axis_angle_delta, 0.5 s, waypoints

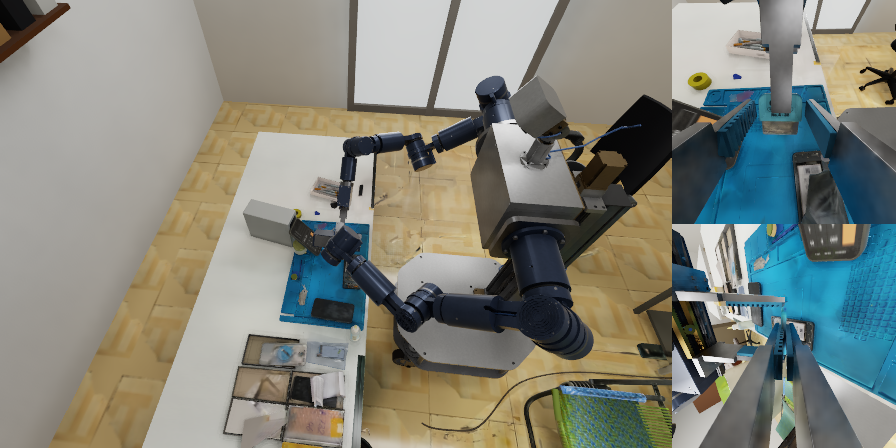R 495 -61 124, 3 74 -67, -1 -67 -74, 3. L 496 -44 124, -2 -76 -65, -100 2 0, 46. Camera 420 710 1197, 7 -59 -80, -99 -12 -1

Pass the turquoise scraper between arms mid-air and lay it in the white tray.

right position: 0.1 -2.8 1.5; rotation: -0.15 -0.21 -0.97 0.3; gripper: 0.0
left position: -0.7 6.5 3.3; rotation: 0.93 0.05 0.37 7.5; gripper: 5.4
